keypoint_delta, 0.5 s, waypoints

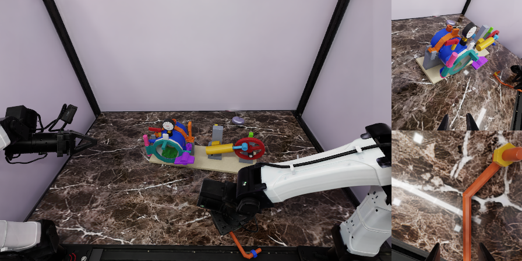R 76 589 265, -11 97 21, 90 1 43, 37. L -339 414 443, 83 38 41, 55 -41 -73, 19. Camera 634, -1 65 76, 100 2 0

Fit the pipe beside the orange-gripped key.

R502523505510503502502500498 L500501500498501503503498496
